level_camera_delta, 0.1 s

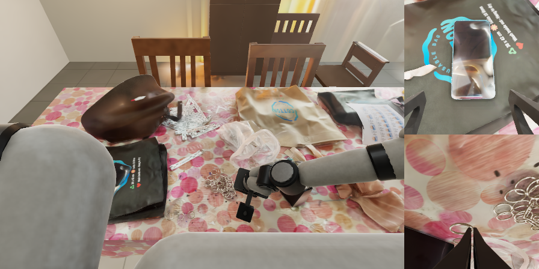R 160 607 342, 10 94 33, -93 -3 36, 2. L -363 546 293, 22 69 68, 95 -1 -31, 88. Base. Camera 658, 0 71 70, 100 0 0

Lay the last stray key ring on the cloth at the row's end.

R480501479497515502498 L500500500500500500502 B500500500
